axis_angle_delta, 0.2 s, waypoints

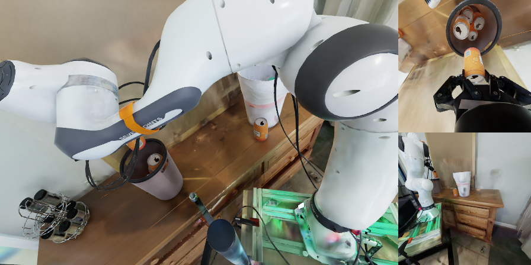R 675 -70 376, 24 -44 -87, 88 47 0, 57. Camera 229 228 725, 34 -60 -73, -94 -21 -27

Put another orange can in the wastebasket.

position: -0.2 0.1 -3.4; rotation: -0.44 0.23 0.87 0.2; gripper: 1.7
